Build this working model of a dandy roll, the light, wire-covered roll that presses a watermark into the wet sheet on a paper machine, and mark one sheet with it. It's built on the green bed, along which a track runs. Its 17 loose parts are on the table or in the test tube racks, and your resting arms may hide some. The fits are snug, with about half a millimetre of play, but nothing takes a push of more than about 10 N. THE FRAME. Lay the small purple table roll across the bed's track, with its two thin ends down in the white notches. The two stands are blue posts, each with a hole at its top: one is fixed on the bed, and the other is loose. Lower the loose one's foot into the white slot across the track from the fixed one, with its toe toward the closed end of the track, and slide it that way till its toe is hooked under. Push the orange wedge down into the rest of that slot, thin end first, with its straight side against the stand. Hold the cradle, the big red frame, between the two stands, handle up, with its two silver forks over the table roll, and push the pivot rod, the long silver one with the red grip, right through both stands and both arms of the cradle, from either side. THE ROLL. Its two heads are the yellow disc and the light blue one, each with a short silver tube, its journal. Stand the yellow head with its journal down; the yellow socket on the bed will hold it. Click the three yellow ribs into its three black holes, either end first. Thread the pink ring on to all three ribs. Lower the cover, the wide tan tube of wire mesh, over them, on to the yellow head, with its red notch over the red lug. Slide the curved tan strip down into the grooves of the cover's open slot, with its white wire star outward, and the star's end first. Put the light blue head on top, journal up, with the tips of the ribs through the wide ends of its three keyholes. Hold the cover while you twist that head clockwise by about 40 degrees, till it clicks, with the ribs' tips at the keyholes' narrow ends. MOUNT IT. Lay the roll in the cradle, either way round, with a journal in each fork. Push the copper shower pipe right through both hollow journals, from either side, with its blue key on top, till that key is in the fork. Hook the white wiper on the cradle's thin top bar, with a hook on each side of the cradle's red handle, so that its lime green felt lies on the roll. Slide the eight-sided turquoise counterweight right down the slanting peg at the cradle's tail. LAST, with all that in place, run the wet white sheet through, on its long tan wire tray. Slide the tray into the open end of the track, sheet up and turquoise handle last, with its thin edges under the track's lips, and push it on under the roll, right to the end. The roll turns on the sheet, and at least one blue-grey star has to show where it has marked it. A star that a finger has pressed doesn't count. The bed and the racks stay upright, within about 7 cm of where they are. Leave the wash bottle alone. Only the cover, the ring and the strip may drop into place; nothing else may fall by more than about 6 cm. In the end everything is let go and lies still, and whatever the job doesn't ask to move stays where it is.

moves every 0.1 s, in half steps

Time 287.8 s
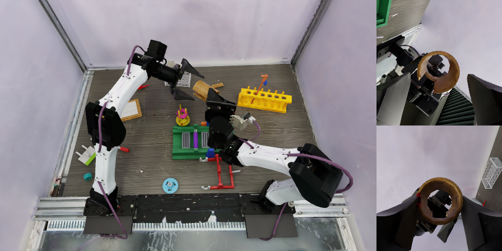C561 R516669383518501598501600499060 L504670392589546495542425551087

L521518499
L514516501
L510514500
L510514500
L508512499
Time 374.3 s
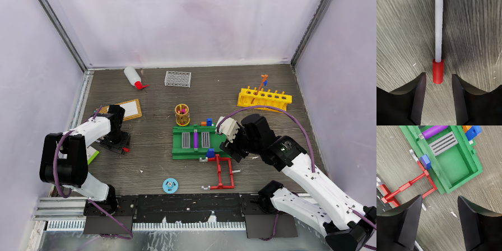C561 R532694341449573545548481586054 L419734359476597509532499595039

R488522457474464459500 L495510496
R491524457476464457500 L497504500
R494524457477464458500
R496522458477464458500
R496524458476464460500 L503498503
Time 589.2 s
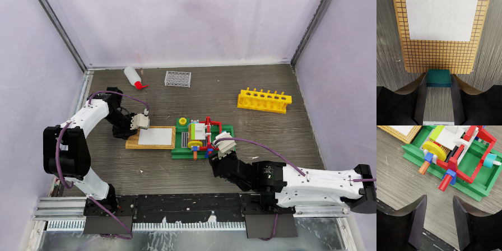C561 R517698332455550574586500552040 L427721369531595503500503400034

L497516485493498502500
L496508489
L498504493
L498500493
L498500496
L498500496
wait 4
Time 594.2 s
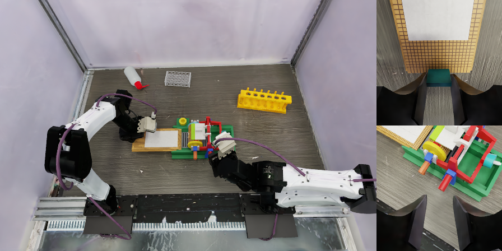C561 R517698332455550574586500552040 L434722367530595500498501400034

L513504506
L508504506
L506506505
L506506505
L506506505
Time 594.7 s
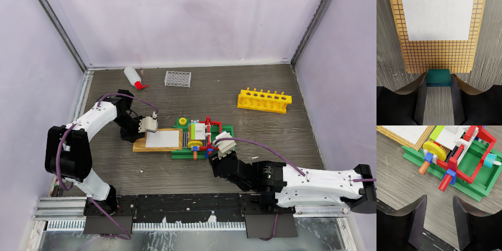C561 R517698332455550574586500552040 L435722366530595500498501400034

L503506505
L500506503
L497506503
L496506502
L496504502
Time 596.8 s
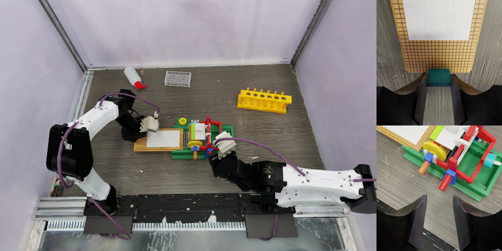C561 R517698332455550574586500552040 L436722367529596499499500400034

L519502502
L523500503
L526500503
L529498503
L530498504501502493500
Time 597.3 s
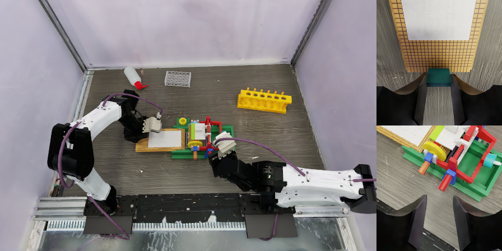C561 R517698332455550574586500552040 L438723367527596499499500400034

L530498504501504493500
L530496504499504494500
L535496505499502494500
L535496505499502494500
L536496503499502492500
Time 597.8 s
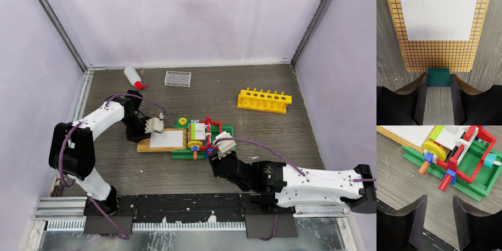C561 R517698332455550574586500552040 L439723367524597500499500400034

L543494504500502490500
L547494505500504487500
L549494503500504487500
L553494504500504484500
L560494505498504483500
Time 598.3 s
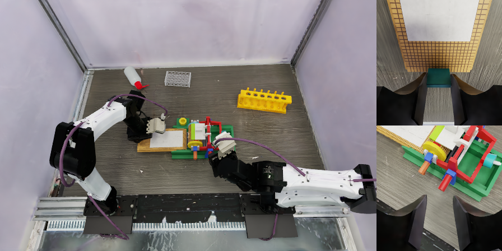C561 R517698332455550574586500552040 L440723367521598500500500400034

L566494504499506482500
L500500500500500500500
L500500500500500500500
hold
L506500499
L503494503500502497500
L502490507500504500500
L502488507
L505488507
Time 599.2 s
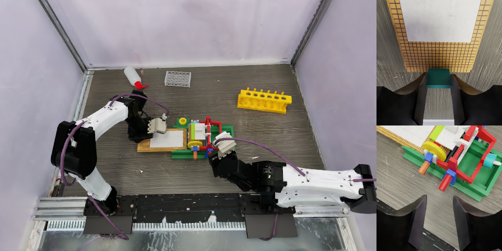C561 R517698332455550574586500552040 L440723367518598500501500400034

L508490506
L513490506
L519490505
L525490505
L523492503
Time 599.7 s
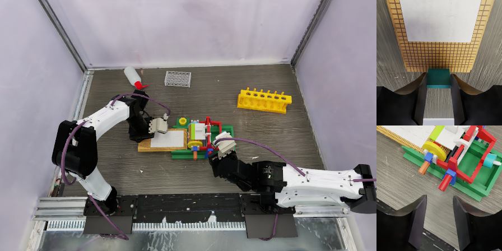C561 R517698332455550574586500552040 L441723367517599500500500400034

L525492505
L526492503
L530492504499504494500
L527492504499504494500
L527490504499504494500
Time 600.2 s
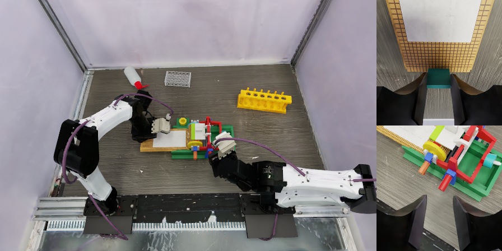C561 R517698332455550574586500552040 L443723367516599500500500400034

L530490504499504494500
L533490504499504494500
L529492503499504494500
L527492504499502494500
L529492503
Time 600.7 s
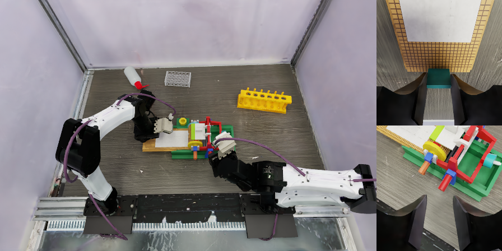C561 R517698332455550574586500552040 L446723367517599500500500400034

L533492504
L529492503501502496500
L529492503501504496500
L529492503501504496500
L533492504499504494500
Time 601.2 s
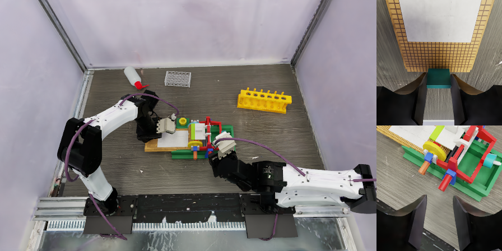C561 R517698332455550574586500552040 L448723367516599500500500400034

L537492505501504493500
L537492505501504493500
L536492503501502493500
L530492504501502493500
L535492505499502492500
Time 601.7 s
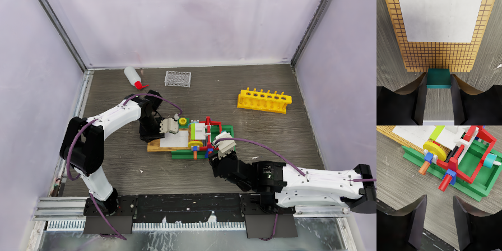C561 R517698332455550574586500552040 L451723367515599500500500400034

L537492505499504492500
L543492504499504492500
L539492503499502492500
L532492502499502492500
L526492503499502492500
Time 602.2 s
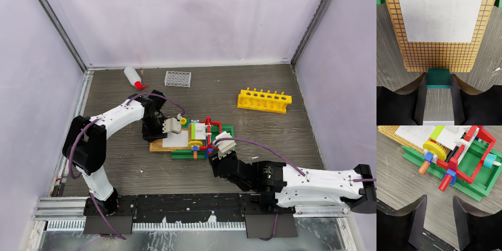C561 R517698332455550574586500552040 L454723367515599500500500400034

L523492503499504492500
L523492503499504492500
L523492503499504492500
L522492502499502492500
L517492501501502493500
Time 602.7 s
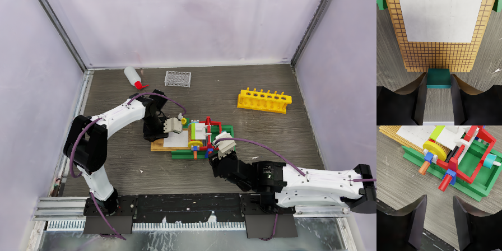C561 R517698332455550574586500552040 L455723367516599500500500400034

L513494500501502493500
L510494500501502493500
L510494500501502493500
L510496500501502493500
L509496502
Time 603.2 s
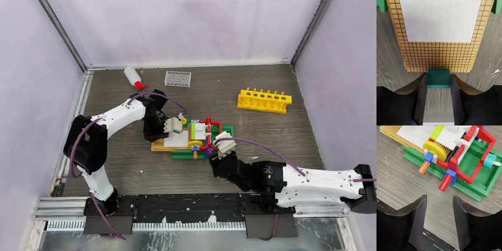C561 R517698332455550574586500552040 L456723367517599500500500400034

L507496501
L503496500
L500496500
L499496502
L497496500
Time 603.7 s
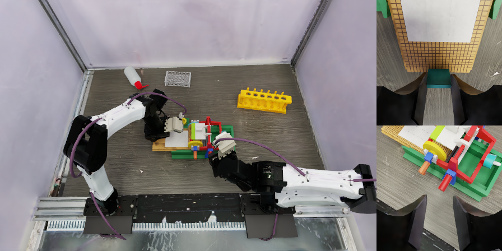C561 R517698332455550574586500552040 L457723367519598499499499400034

L497496500
L494496501
L494496501
L494496501
L494496501
L494498501
L494498501
L494498501
L503498500
L508500499
L514500499501500498500
L513500500
L518500499
L526500500501500496500
L531500500502500494500
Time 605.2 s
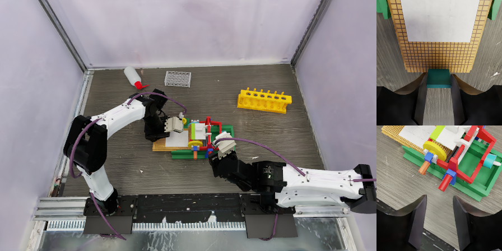C561 R517698332455550574586500552040 L457723367520598499499499400034

L536500501501500493500
L541500500502500491500
L541500500500498490500
L546500501502498488500
L551500500500498487500
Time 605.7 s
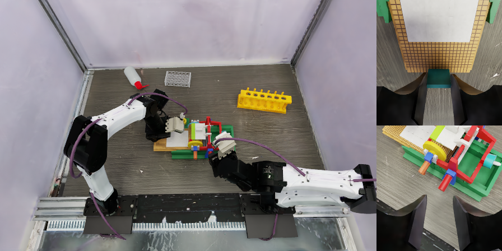C561 R517698332455550574586500552040 L458723367520598499498500400034

L556500501501498486500
L561500501500498484500
L566500502501498483500
L570500503501500483500
L500500500500500500500
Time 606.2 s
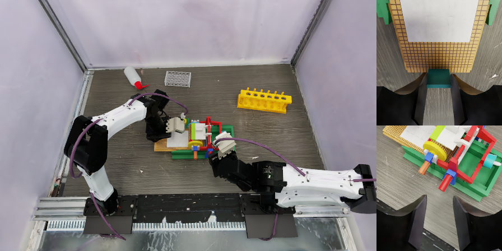C561 R517698332455550574586500552040 L459723367520598500499500400034

L500500500
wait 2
L502504501
L502506501498498499500
L506506502
L510506500500498497500
L516506500499498494500
L520506501499498494500
L526506500499498492500
L532506502499498492500
L530506501499498492500
L537506502499498489500
L543506501500498487500
L548504501499498486500
L554504503500498484500
L556504501500498484500
L562504504499498482500
L567504503499498482500
L568504501499498482500
L567504503499498482500
L567504503499498482500
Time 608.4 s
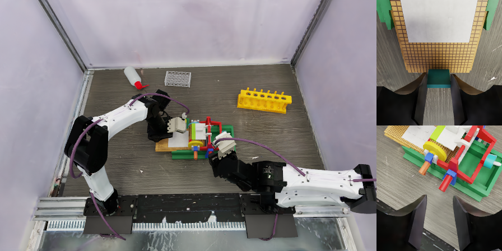C561 R517698332455550574586500552040 L461722367522597500499500400034

L559506504498498483500
L543510504497498487500
L537510505498496490500
L535510505498498490500
L520512504
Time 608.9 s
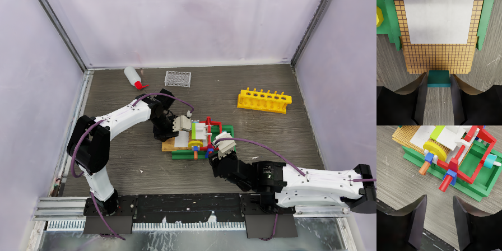C561 R517698332455550574586500552040 L469721367531595500498500400034

L497514503
L483514502499496507500
L482514503499496507500
L483514502499496507500
L483514502499496507500
L484514500499498507500
